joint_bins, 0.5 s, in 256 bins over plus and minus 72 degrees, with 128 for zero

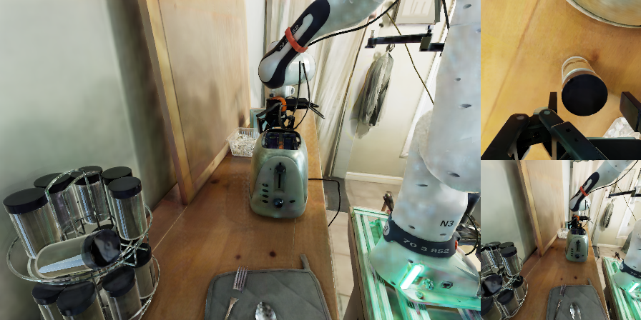R joints -8 3 -32 -132 1 134 19, 396 -329 90, 0 0 -100, 86 52 0, 66. Camera 247 516 416, 29 -85 -43, -95 -32 -2

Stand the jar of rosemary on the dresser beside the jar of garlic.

131 101 140 133 116 97 126 191
